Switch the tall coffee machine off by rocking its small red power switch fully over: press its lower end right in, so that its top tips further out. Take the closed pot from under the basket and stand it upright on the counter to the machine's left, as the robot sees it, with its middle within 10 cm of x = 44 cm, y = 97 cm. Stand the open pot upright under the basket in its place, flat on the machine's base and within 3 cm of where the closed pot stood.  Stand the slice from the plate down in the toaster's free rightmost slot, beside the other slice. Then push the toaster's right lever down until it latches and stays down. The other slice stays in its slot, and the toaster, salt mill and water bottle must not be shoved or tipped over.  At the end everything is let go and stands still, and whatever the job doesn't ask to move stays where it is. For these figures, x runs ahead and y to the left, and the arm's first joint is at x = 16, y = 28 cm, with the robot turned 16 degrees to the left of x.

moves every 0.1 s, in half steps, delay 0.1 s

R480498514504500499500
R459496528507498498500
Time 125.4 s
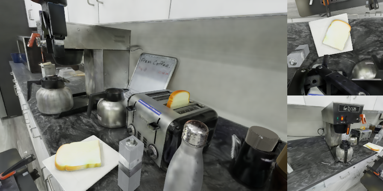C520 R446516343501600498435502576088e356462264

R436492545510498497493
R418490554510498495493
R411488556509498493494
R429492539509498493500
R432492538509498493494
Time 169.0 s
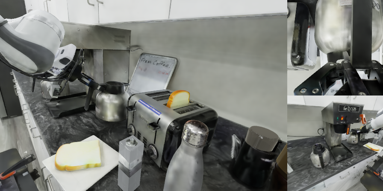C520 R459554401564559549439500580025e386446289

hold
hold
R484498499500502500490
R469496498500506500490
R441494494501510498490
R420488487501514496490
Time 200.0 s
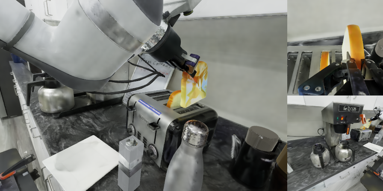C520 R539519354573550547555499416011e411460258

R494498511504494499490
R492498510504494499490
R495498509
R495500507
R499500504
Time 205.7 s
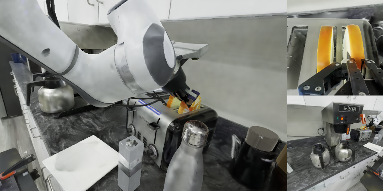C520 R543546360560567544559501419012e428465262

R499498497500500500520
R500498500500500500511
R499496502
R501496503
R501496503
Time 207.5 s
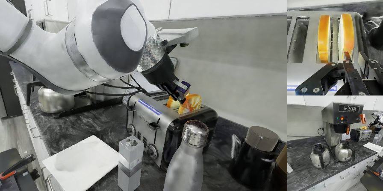C520 R532539350561567541558498418020e411461256

R422502462493500495489e421522447
R425508465481502489495e421504477
R431512474472504484495
R441516486462506481494
R451520494456508480500
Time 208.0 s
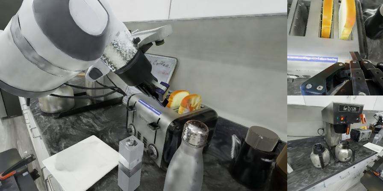C520 R519541344565569533557485419003e398460254

R463522498453508484500
R471522498450508485500
R485514499466506488500
R490510499467506491500
R495508496471506492490
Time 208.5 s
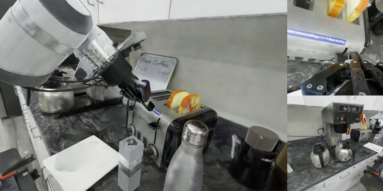C520 R511546345570570511553458427002e393455261

R495506496470508494498
R496504499480506495498
R495504502479506499500
R495504502478504501500
R494504506474504502500
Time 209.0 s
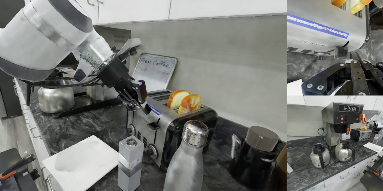C520 R509548344572570496551445434000e393452267

R497502509477502500500
R502496511484502499500
R509490510492502497500
R512486508
R513484506
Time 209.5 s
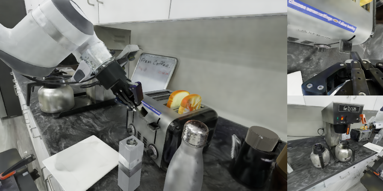C520 R507551344570570487551438440000e395450272

R513482506
R510486508
R506490506
R501496503
hold
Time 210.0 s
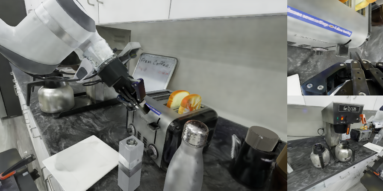C520 R509549345571569487550437440000e395450273

hold
hold
hold
hold
hold
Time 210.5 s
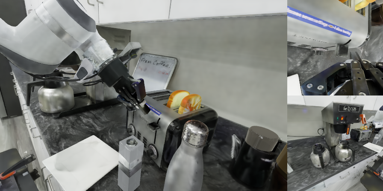C520 R509549345571569486550437440000e396450273

hold
R506506500
R517512500
R528526497500504500500
R540538499
R539550505
R533558509
R524562510
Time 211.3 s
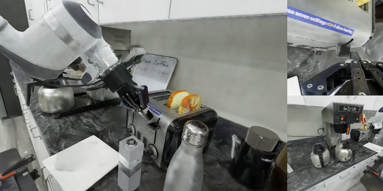C520 R512554343569570485549439438000e399449277

R518562510
R516560510
R514562509
R512562508
R512562508
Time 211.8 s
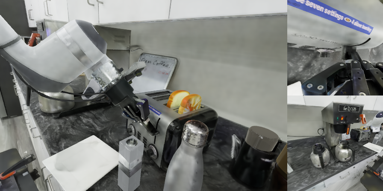C520 R513563343570570484548438438000e403447288

R510548508
R510548508
R502554505
R497558501
R494554500
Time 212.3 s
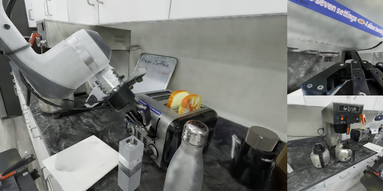C520 R515567344572568484546437438000e405446296

R494552500
R494550500
R494550500
R494550500
R494548500
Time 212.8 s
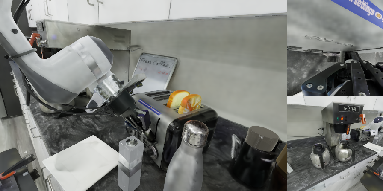C520 R515572344572568484546437438000e407446302

R494542500
R494534500
R494530500
R490530499
R490530499
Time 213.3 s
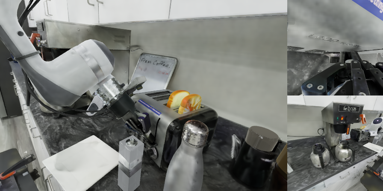C520 R515573344572568484546436438000e407447305

R490530499
R490530499
R490530499
R488520498
R485512499
R480490502
R474468502
R463440504
R453420507
R438408508502496505514
R430402505503496503514
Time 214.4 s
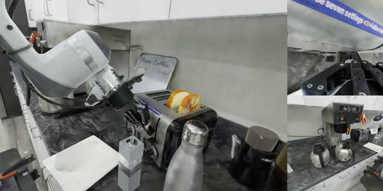C520 R513566346571568483546436439001e405446295

R430406501503496503531
R434412496501496503521
R439420494501496503538
R445426494499496502529
R458450492499496502520
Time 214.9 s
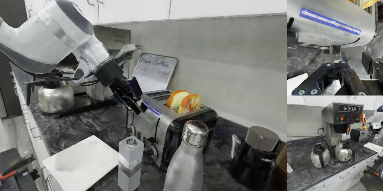C520 R504549348571569484547438438038e398450273

R474472489498496499510
R486490487
R490498486
R493498489
R495496490
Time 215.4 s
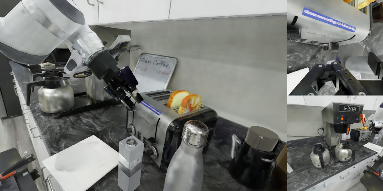C520 R500545348570570485548438438053e395453266

R496496492
R498496495
hold
hold
hold
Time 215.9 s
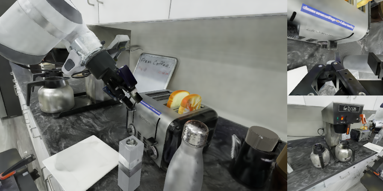C520 R499544347571569485548437439053e393453266

hold
hold
hold
hold
hold
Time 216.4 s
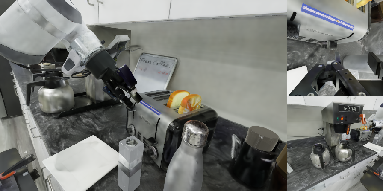C520 R499544347571569485548437439053e393453265

hold
hold
hold
hold
hold
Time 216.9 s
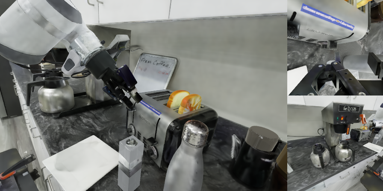C520 R499544347571569485548437439053e393453265

hold
hold
hold
hold
hold
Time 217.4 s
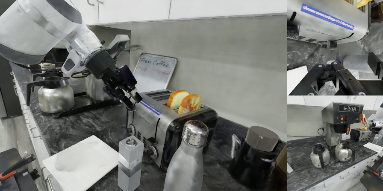C520 R499544347571569485548437439053e393453265

done
